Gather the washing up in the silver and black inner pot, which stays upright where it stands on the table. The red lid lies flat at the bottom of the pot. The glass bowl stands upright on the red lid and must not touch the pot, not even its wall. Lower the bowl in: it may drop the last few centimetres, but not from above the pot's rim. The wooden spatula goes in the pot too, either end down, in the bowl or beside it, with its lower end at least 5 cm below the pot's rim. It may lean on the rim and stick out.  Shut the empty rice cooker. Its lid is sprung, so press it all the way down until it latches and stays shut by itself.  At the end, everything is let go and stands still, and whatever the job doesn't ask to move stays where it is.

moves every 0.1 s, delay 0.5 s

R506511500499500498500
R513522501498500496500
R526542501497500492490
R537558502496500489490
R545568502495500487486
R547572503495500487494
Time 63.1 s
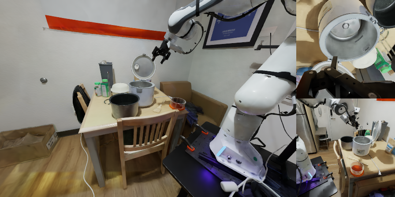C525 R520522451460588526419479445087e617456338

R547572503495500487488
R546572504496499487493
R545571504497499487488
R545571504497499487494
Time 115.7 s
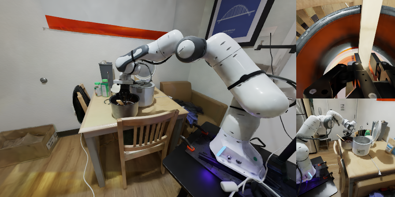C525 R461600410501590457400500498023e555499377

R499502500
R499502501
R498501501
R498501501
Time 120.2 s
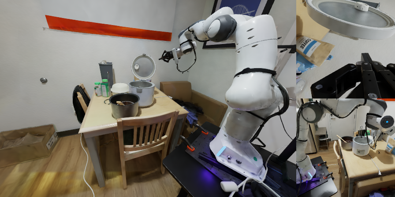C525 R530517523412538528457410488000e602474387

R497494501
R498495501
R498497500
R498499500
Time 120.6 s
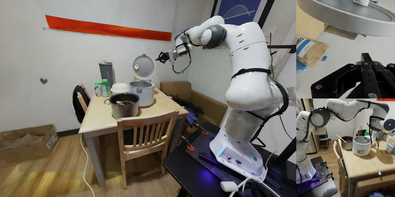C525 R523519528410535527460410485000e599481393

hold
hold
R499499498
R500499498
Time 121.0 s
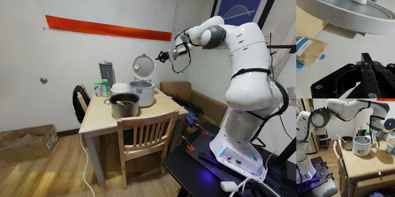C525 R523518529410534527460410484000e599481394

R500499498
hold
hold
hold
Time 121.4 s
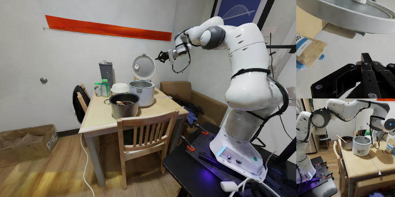C525 R522518529410534527461409484000e599482394

R491503503
R480507506
R467513510
R458518515
R461518517
R468515517501503498500
R481509515501503498500
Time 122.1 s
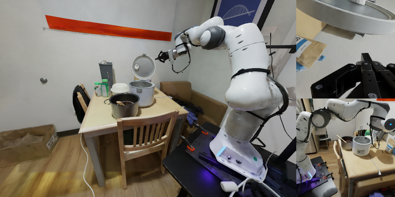C525 R521518529410534526461409484000e598482395

R491504512501503498500
R496497496500503494500
R498492481499503490500
R497490459498502484500
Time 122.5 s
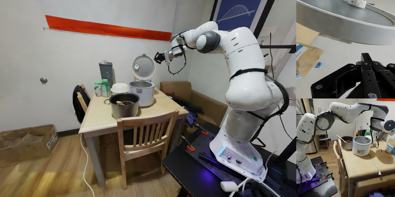C525 R511522530409533524463408485000e595487398

R498488440496503479500
R501492425495503476500
R505497417495503475500
R505507409494502476500
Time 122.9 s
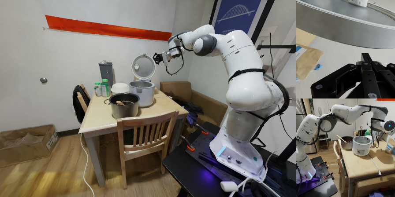C525 R507523531409534524462408486000e593489399

R504516405493501476500
R504527405493501476500
R505535407493501476500
R506544412493501477500
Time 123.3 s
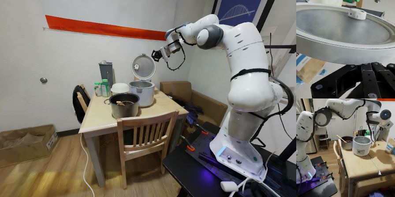C525 R505518517418552523444418489000e592479388

R507551417494500477500
R508558425494500477500
R509563433495500476500
R509567443495501477500
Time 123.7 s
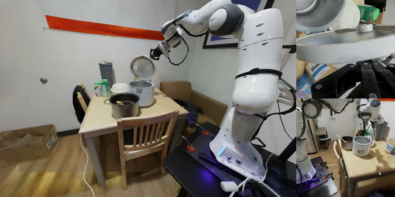C525 R504521498430569520429430494000e593469375

R509570451495500477500
R508568461496500479500
R507565470496500480500
R506552481498500485500
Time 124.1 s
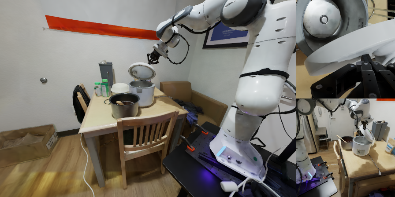C525 R502533476448584513415447499000e595464365

R505540488499499489500
R504528493500499493500
R504521496501499496500
R504517497502499497500
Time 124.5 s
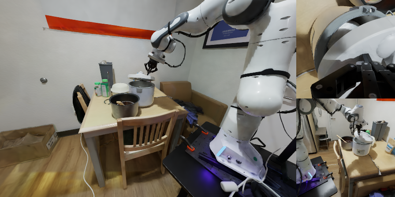C525 R503552463467594508406467502000e593464363

R504516497502499498500
R503512498503499498500
R502509499503499499500
R502508499503499499500
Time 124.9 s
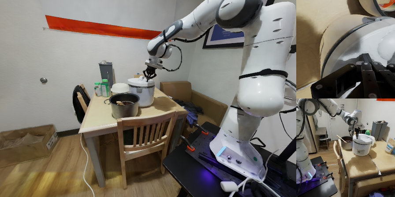C525 R503564459477597505403476503000e589466365

R502508499503499499500
R502508499503499499500
R502508499503499499500
R502508499503499499500
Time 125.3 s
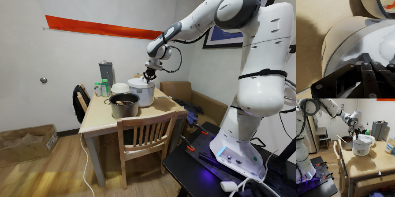C525 R504567458478597503403478503000e588466366

R502508499503499499500
R502508499503499499500
R502508499503499499500
R502508499503499499500
R502508499503499499500
R502508499503499499500
R501497500
R501486500
R501469497
R501452495
R505441482500500494520
R510436469497500488520
R513444460496500484535
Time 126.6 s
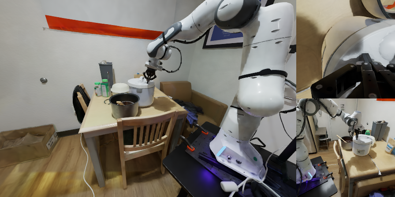C525 R504567458478597504402478503000e588466365

R513454458496500483526
R511468467498500486523
R509479476499500489514
R507487488500500493540
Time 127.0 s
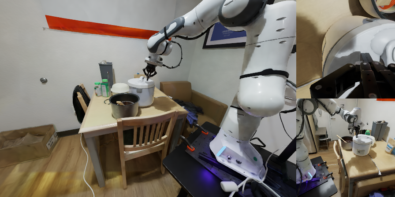C525 R504557456481598504402481502007e590465363

R506491495500500496540
R505493499501500498540
R504493500501500498532
R504493500501500498523
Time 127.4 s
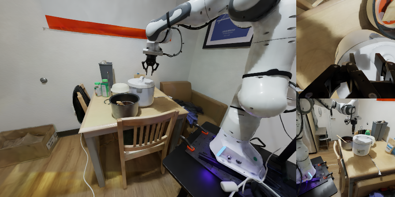C525 R507545445495600500400495503041e593462358

R504493500501500498514
R503493500501500499505
R501495500
R501497499
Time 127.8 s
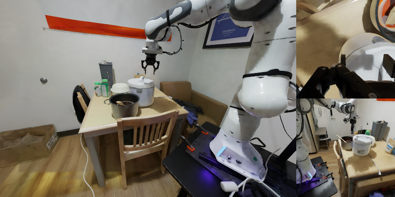C525 R508544442498600499400498503069e593462358

hold
hold
hold
hold
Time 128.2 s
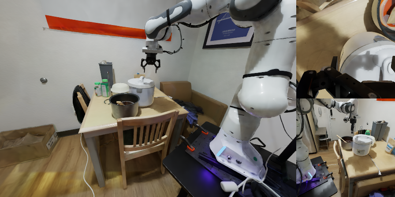C525 R509542443500600500400500503087e593462358

hold
hold
hold
hold
hold
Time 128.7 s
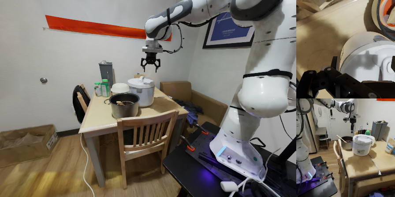C525 R509542442500600500400500503087e593462358

hold
hold
hold
hold
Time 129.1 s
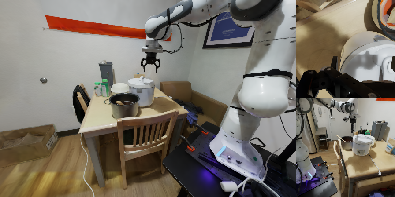C525 R509542443500600500400500503087e593462358

hold
hold
hold
hold
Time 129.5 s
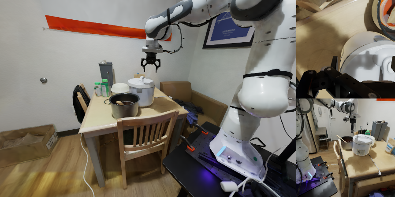C525 R509542443500600500400500503087e593462358

hold
hold
hold
hold
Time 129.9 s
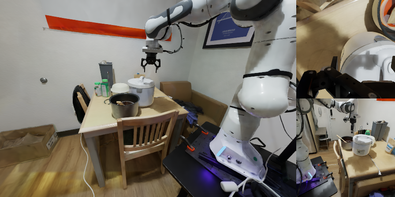C525 R509542442500600500400500503087e593462358

done
